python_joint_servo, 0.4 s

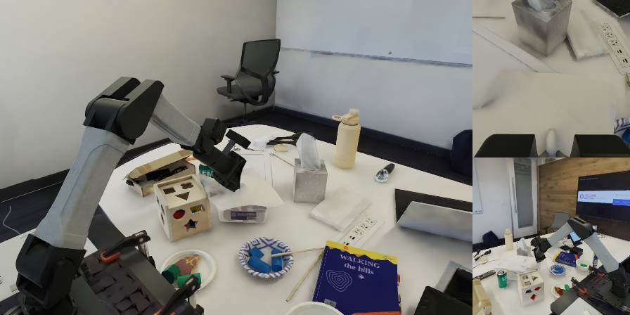R joints 16 135 90 -5 23 22, 539 99 147, 68 -21 -70, -27 -96 3, 7. Camera -23 -464 656, 64 63 -45, 70 -72 -2
arm.servo_j([0.273, 2.349, 1.579, -0.096, 0.395, 0.386])
arm.gripper.move(0.007)

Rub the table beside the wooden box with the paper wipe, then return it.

arm.servo_j([0.267, 2.365, 1.616, -0.155, 0.362, 0.393])
arm.gripper.move(0.000)
